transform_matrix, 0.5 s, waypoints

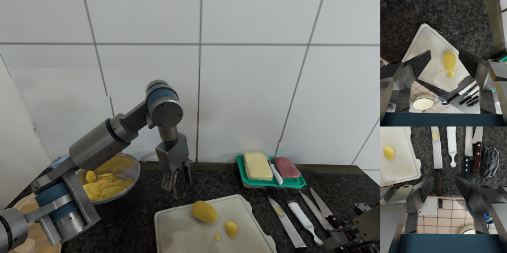R 289 -388 140, 26 0 -97, 0 -100 1, 52. L 468 23 157, 13 -11 -98, 78 -60 17, 64. Base. Camera 43 4 641, 87 -2 -50, -2 -100 0
right matrix: 0.966 0.004 0.260 0.289 0.006 -1.000 -0.004 -0.388 0.260 0.005 -0.966 0.140; gripper: 0.052
left matrix: 0.611 0.781 0.133 0.468 0.792 -0.600 -0.114 0.023 -0.009 0.175 -0.985 0.157; gripper: 0.064
base: 0.000 0.000 0.000

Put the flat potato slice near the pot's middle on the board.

right matrix: 0.965 0.005 0.260 0.289 0.006 -1.000 -0.004 -0.388 0.260 0.005 -0.965 0.140; gripper: 0.054
left matrix: 0.701 0.713 0.017 0.501 0.713 -0.701 -0.017 0.184 0.000 0.024 -1.000 0.260; gripper: 0.060
